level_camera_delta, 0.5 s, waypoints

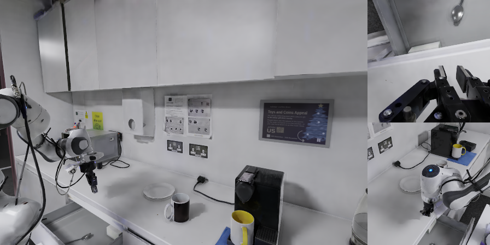R -485 487 927, 21 98 -2, -65 16 74, 23. Camera 559, 0 12 99, 100 0 0

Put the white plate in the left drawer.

R655512587470443458501
